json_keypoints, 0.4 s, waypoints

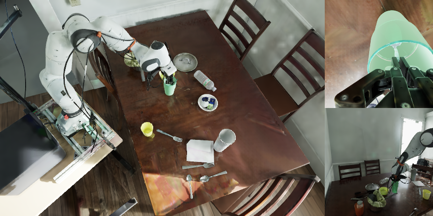R 578 -276 121, 16 -23 -96, 82 57 0, 9. Camera -47 -800 1296, 33 32 -89, 71 -71 1
{"arm": {"points": [559.5, -248.2, 236.0, 566.7, -284.0, 120.9, 590.2, -267.9, 120.8]}}

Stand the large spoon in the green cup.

{"arm": {"points": [560.5, -247.7, 237.5, 571.0, -281.2, 122.3, 587.5, -269.8, 122.2]}}
